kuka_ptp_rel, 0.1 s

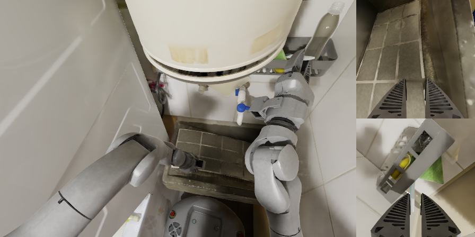R joints -57 -10 -18 -127 -128 6 57, 694 -216 593, 97 -23 3, 14 66 74, 27. L joints -14 -19 -166 -71 -115 -17 -3, 522 88 -37, 26 -19 -95, -97 -2 -26, 49. Camera 196 -46 978, 50 27 -83, 28 -95 -14

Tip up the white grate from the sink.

R: PTP_REL {A1 -2.95, A2 -0.31, A3 -0.84, A4 -2.26, A5 -1.03, A6 -1.14, A7 0.06}
R: GRIP(30.3)
L: PTP_REL {A1 0.51, A2 0.46, A3 0.60, A4 1.84, A5 0.72, A6 -0.31, A7 -1.75}
L: GRIP(48.4)
